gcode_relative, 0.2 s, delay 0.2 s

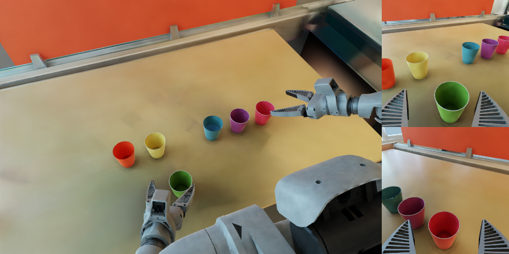R 466 -341 147, 71 46 -53, 55 -83 1, 118. L 289 150 130, 77 -39 -51, -44 -90 1, 119. Camera -57 209 903, 56 -20 -80, -34 -94 0

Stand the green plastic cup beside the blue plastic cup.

T1 G91 G1 X-0.2 Y0.3 Z-0.4 A0.0 B0.0 C0.0 S120.0
T2 G91 G1 X1.2 Y0.2 Z1.2 A-0.2 B-0.1 C0.2 S118.9
